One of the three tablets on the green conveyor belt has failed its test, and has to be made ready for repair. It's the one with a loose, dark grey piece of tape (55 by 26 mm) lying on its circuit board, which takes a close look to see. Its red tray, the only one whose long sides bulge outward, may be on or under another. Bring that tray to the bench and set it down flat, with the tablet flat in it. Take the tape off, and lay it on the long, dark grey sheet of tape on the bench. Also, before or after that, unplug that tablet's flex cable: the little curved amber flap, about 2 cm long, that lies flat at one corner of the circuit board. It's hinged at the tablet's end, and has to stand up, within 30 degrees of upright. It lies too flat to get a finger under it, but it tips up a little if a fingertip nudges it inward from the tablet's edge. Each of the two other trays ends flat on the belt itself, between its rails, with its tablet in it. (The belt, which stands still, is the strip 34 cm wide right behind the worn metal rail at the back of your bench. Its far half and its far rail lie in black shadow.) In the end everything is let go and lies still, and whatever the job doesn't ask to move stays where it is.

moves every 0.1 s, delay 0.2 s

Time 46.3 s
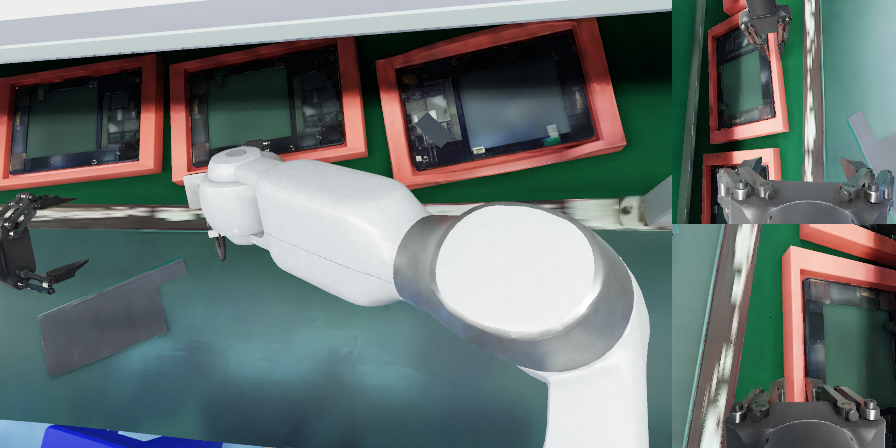C573 R427711320475590536490461592025e518597255 L374672286527587542498544410090e317596175

R505484493
R520472491500500501511e526474502
R535466489501500501511e540465500
R558475495502500499508
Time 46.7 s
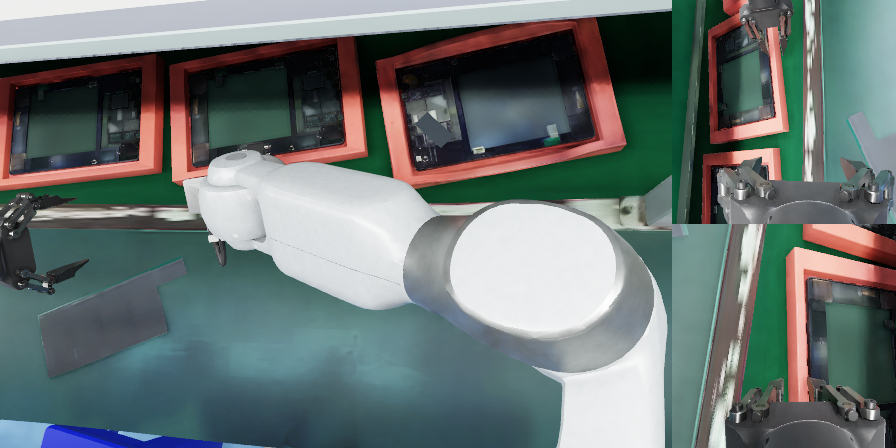C573 R428709318476590535490461592029e520595255 L374672286527587542498544410090e317596175

R569487497501499500500
R575495498
R578496498
R575495497501501500500
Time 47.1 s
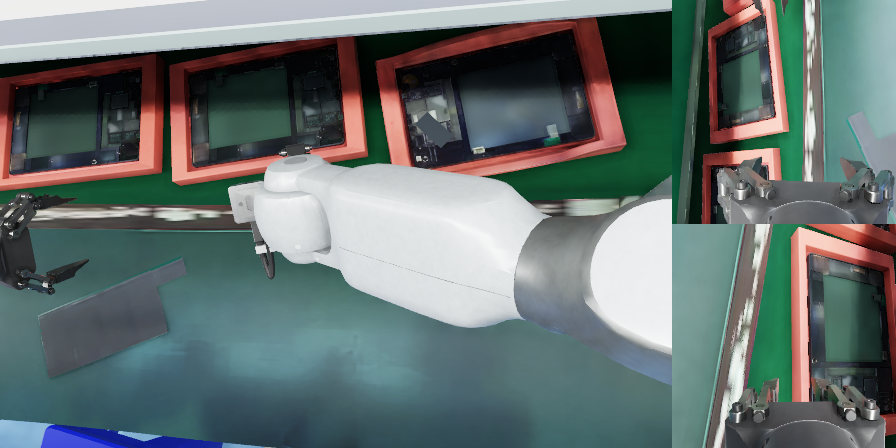C573 R449699313473589536489460591040e540583252 L374672286527587542498544410090e317596175

R575494498e550477471
R576495497501500500500e547479468
R576494498
R577495497
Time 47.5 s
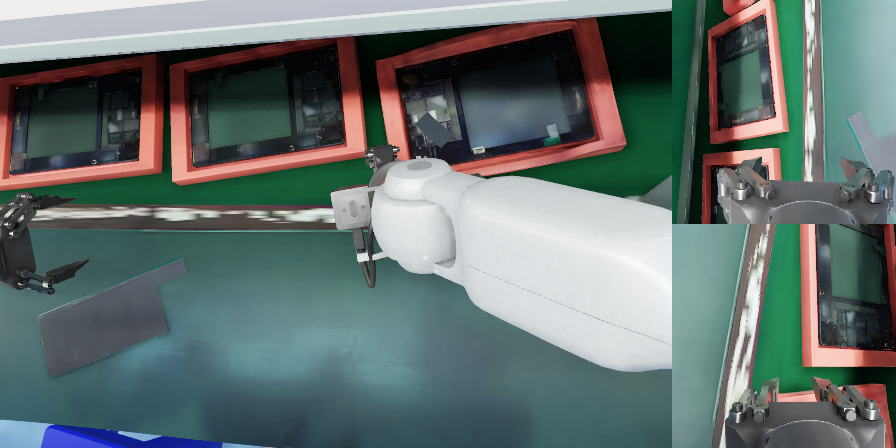C573 R476698310472589537488459590040e560576241 L374672286527587542498544410090e317596175

R575495497501501500500
R571495497
R570496497501502500500e534500455
R555502502e523506468
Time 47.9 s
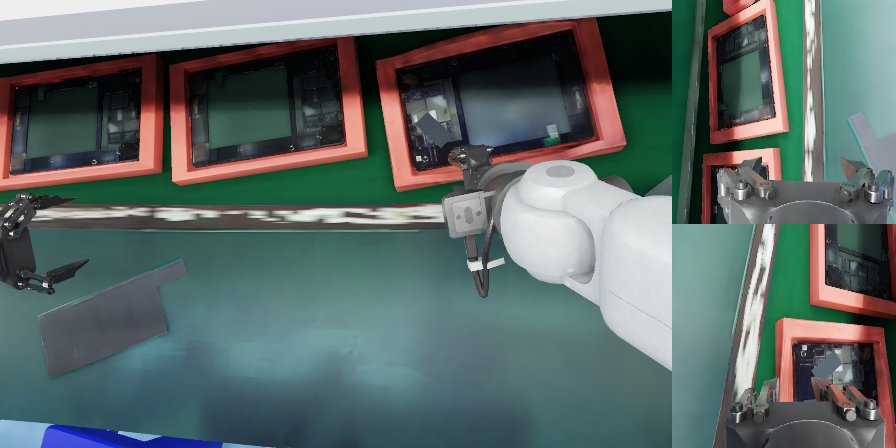C573 R504696308471588537486458590040e575571226 L374672286527587542498544410090e317596175

R543509506
R519513505
R505513505
R497508503
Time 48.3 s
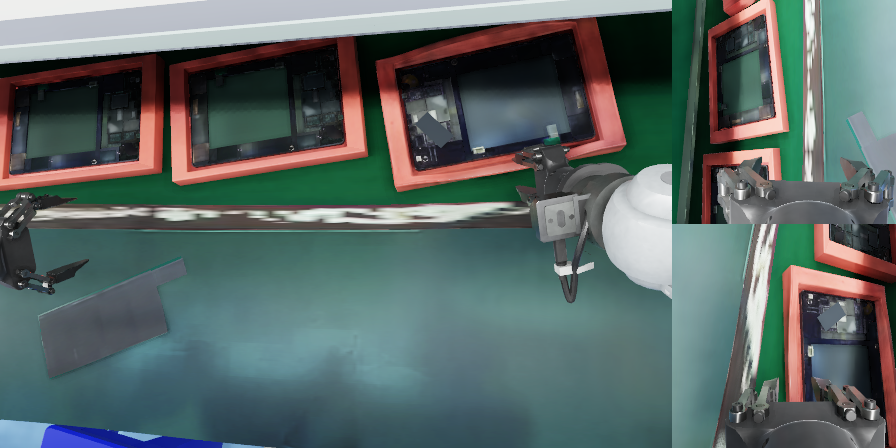C573 R523698308472588539488457589040e583572216 L374672286527587542498544410090e317596175

R498502501
R499499502
R499498502
R499498502
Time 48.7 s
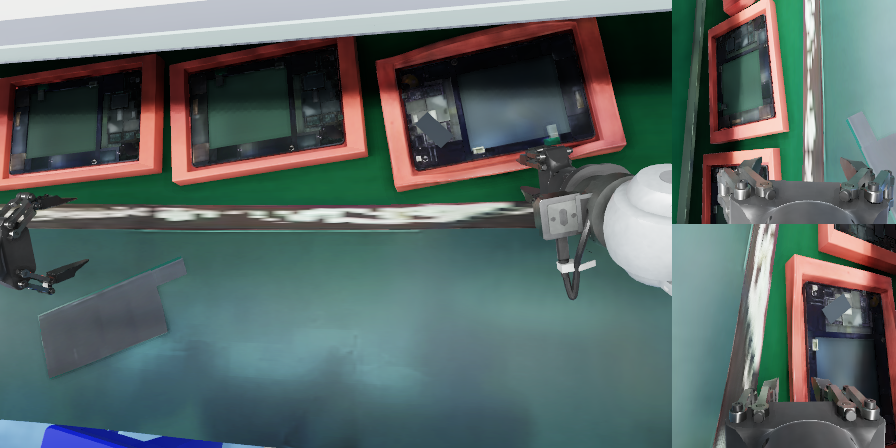C573 R523701308472588538488457590040e582573218 L374672286527587542498544410090e317596175

R499498502
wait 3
R499503502501499500500
R497507503
R495516505
R492521508
R491522508
R491520507
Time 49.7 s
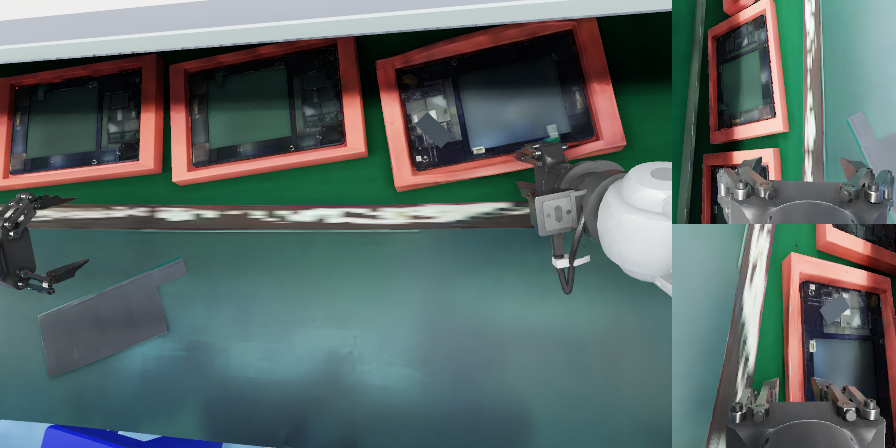C573 R522704311472587539488456589040e580575220 L374672286527587542498544410090e317596175

R494515504
R496510502
R498505501500500500460
R499502500500500500460
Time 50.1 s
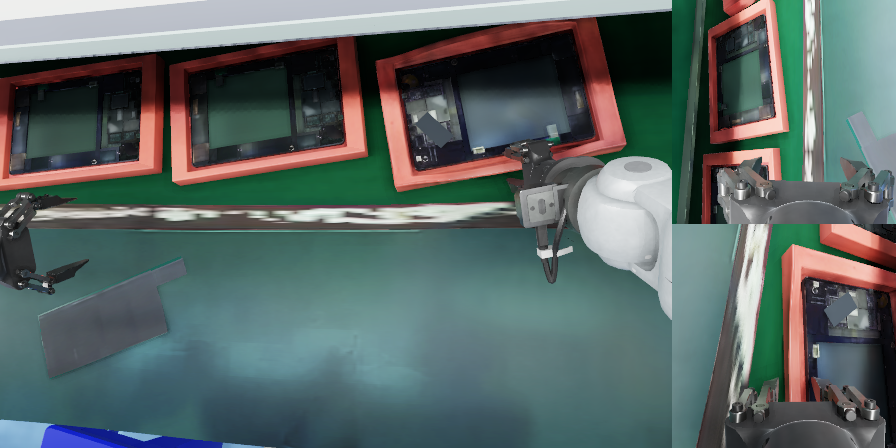C573 R520710314472588539487456589040e576579226 L374672286527587542498544410090e317596175

R500501499500500500472
R500501499500500500489
R500500499500500500489
R500500499500500500489
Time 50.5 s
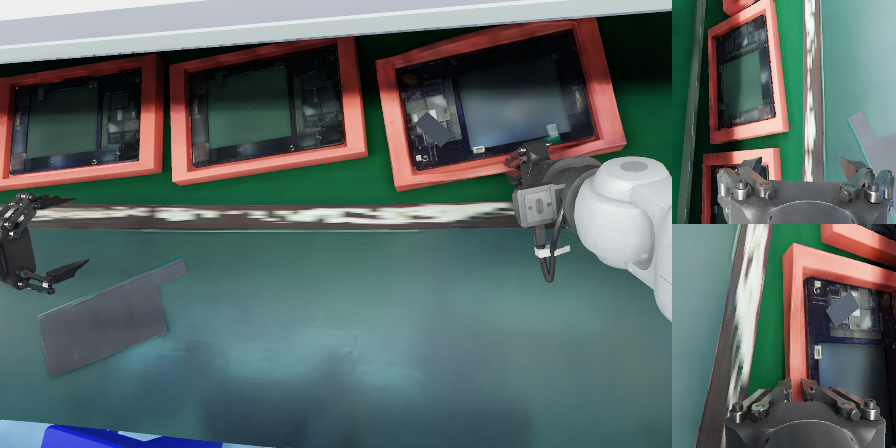C573 R519711314472588539487456589012e576579226 L374672286527587542498544410090e317596175

R500495499
R500489499
R500481501
R500475504
R500481505
R500490504e504500495
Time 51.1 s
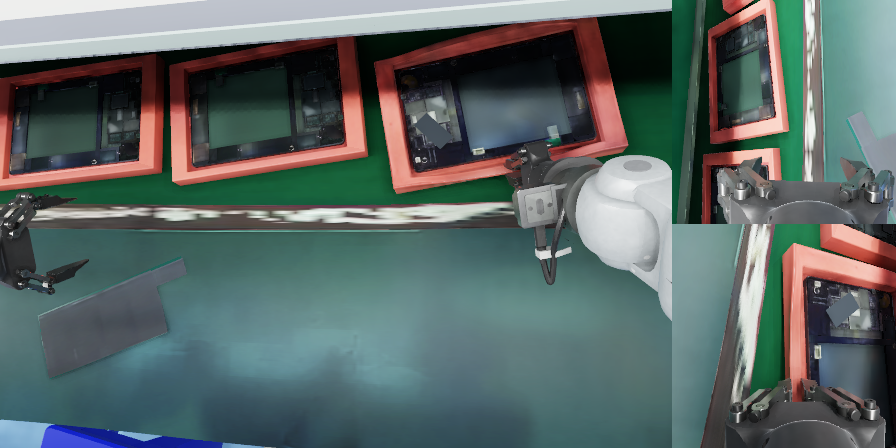C573 R519709313472588538487457590013e577577225 L374672286527587542498544410090e317596175

R500496502e503503496
R500497502
R499498502
R499498502
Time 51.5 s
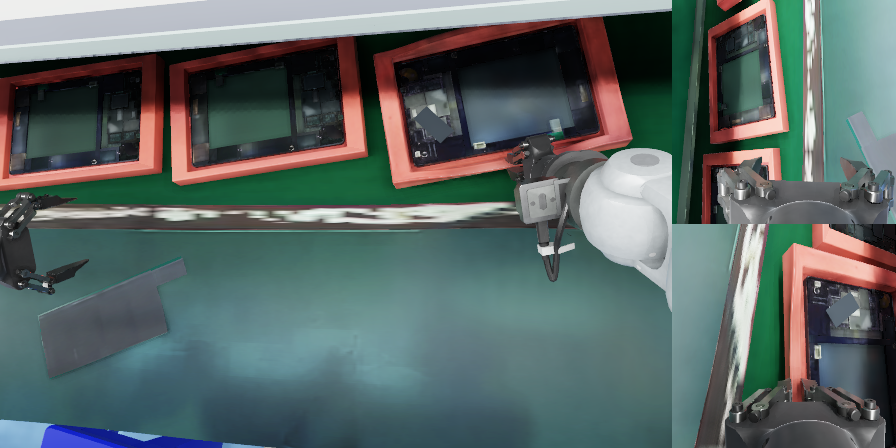C573 R519704314472588539487457589013e578576223 L374672286527587542498544410090e317596175

R499498502
R499498502
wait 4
R501494500
R501488499
R496485488
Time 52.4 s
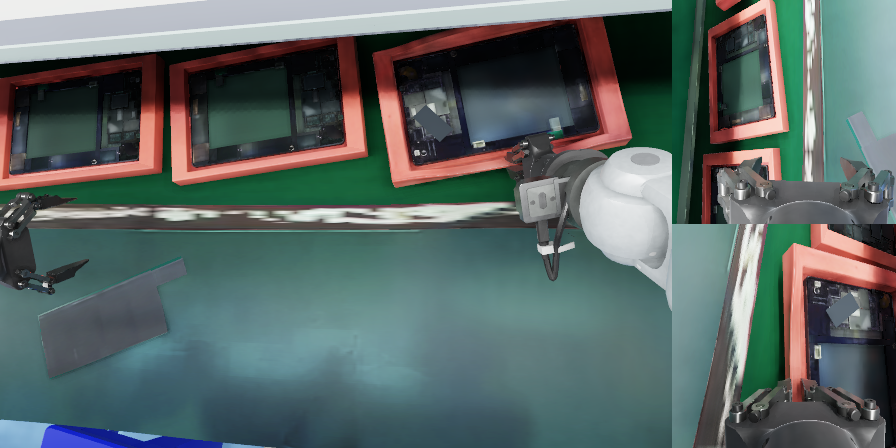C573 R519704314472588539487456589013e579576222 L374672286527587542498544410090e317596175

R490486476
R482492458499501501490
R479498448
R477501442499502500490
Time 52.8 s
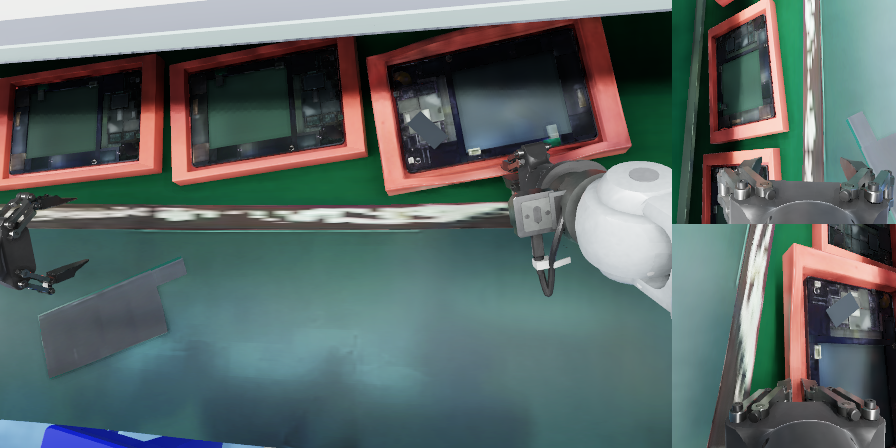C573 R517699308472588539488456589013e582574218 L374672286527587542498544410090e317596175

R477501441e513510477
R475502440499501501490e511512478
R475502440
R476502440499501501490
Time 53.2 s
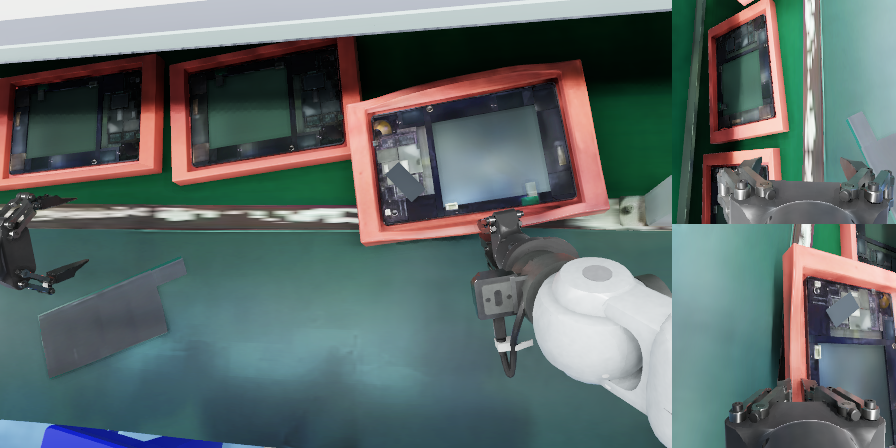C573 R508698287474588541490456589013e586576210 L374672286527587542498544410090e317596175

R476502439498502501490
R475503438
R474503438498501501490
R474503438
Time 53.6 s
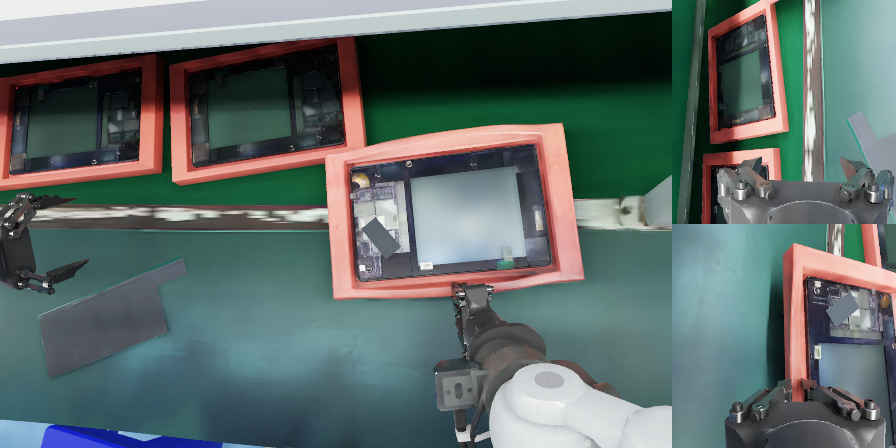C573 R498698266475587542493455589013e587579207 L374672286527587542498544410090e317596175

R475504437498499500490e454483573
R478503445499497498490e450495569
R478504451499497498490
R483515462498498499490
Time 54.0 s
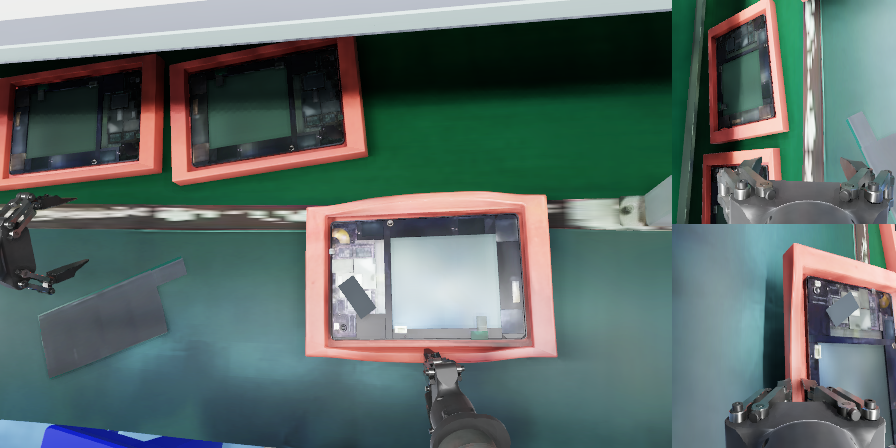C573 R489698245476587543499455589013e579578222 L374672286527587542498544410090e317596175

R488526471497498500490e471528523
R496527487e472518521
R499524493
R500518496
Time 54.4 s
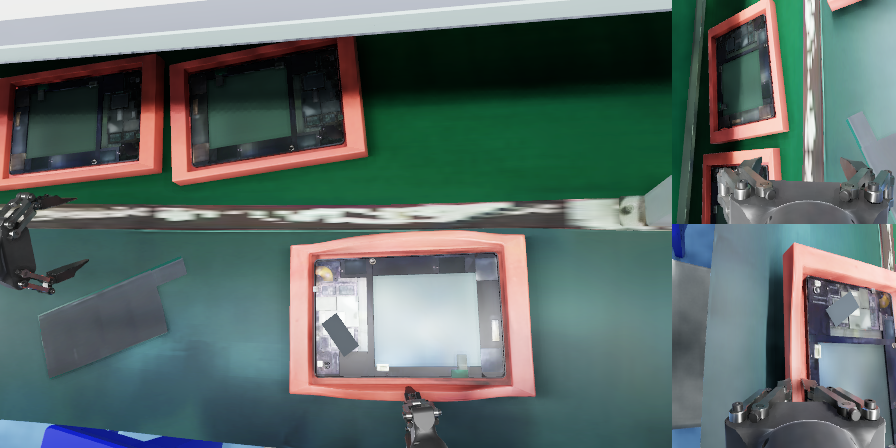C573 R483704234476587542498456590013e566586235 L374672286527587542498544410090e317596175

R501513497e480503514
R500506498e482498513
R501503498
R501502498
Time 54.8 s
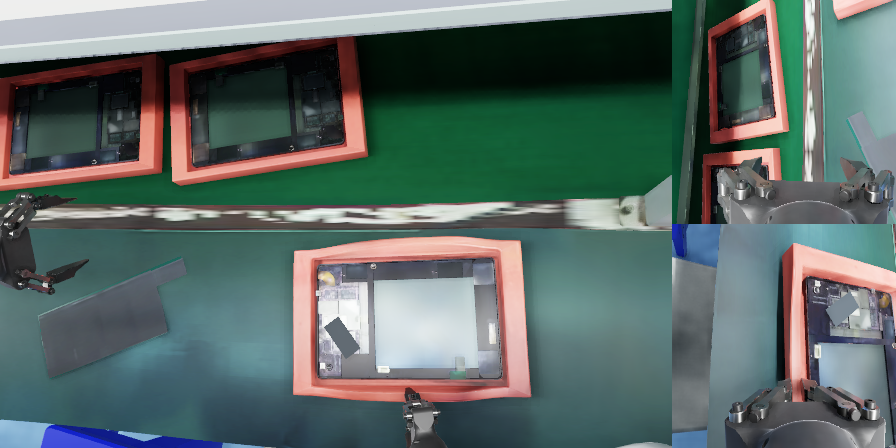C573 R483710233476587542498456590013e560589240 L374672286527587542498544410090e317596175

R501502498
R501502497
R502502497
R501501498
R501501498
R501501498
R501501498
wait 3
R501500499500500500518 L508502498499504502460
R501499499500500500518 L515504497499508503460
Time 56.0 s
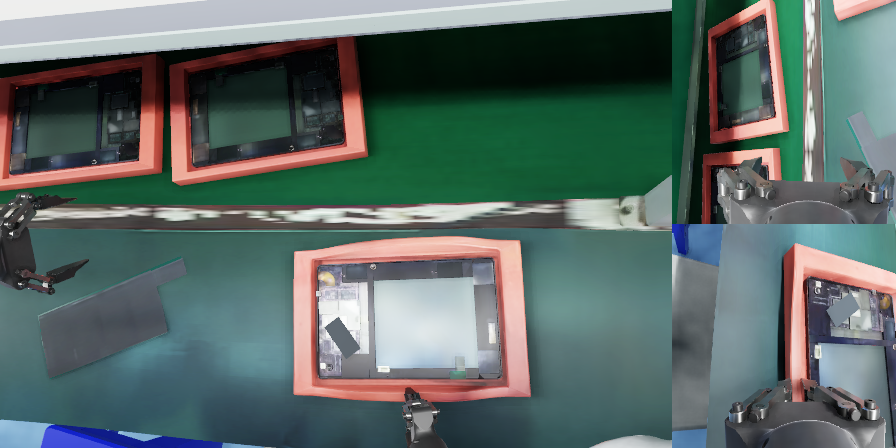C573 R483710233476588542497456590013e558588241 L374672286527587542498544410090e317596175

R500499500500500500515e482493513 L535508495498516505460
R499499501500500500505e475491517 L548511493497523509478
R499491500 L563512492497528510490
R501485496 L565513492497530510500
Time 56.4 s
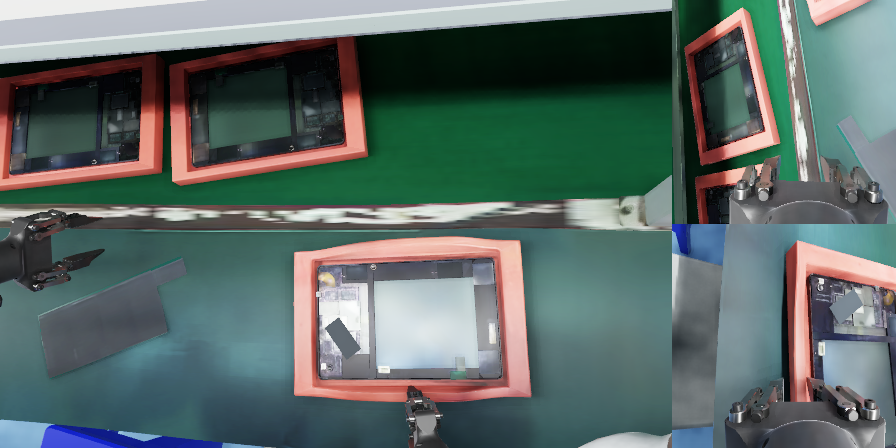C573 R484710232476588541498457590028e556588243 L379675284526589537484541410048e319602179

R515474497e495467507 L567514491497530510500
R526464501e498447505 L565514492497530511500
R539467523501500499540 L564515492496531511500e533515558
R547476540501501499540 L563515492496530511500e535506561
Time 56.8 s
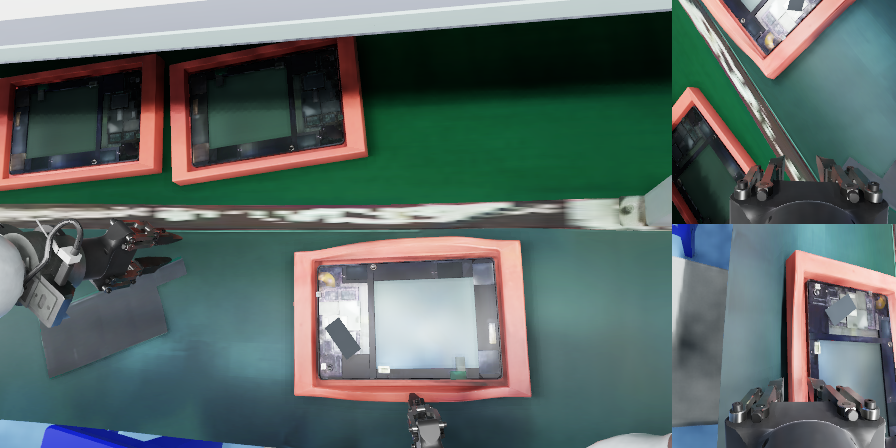C573 R486703230475588540496457590029e554578245 L407682278523595519438530427038e332620198

R554479554503502498540 L559516492497530513500
R555480555504502498531 L561517491496530512500
R553480554504502499519e514443466 L558517492496528511500e544478566
R550481551503502499509e515454465 L551517494497527512500e547473562
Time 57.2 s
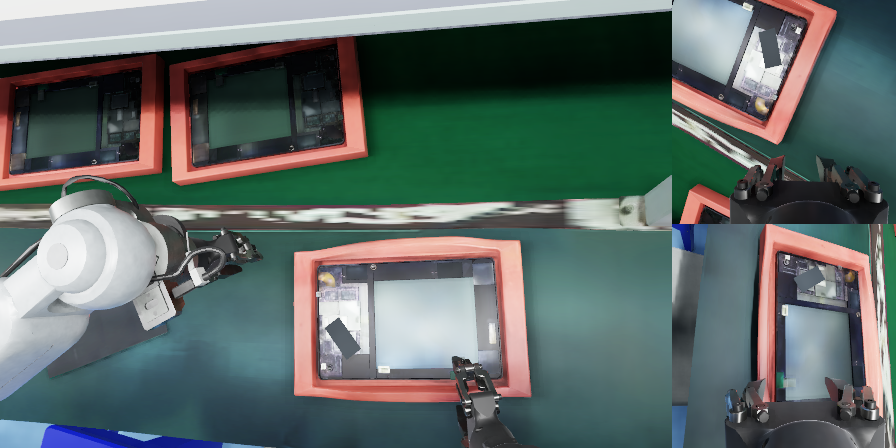C573 R502695240474589538495459591075e558551239 L433688273512599506409514461038e349625220

R542483545503503499500 L535522496498520509500
R534485538503502499500 L522526498499512506500
R523489525e511486480 L506523500499504503500e513490514
R517491519e519493476 L503517499e503484513
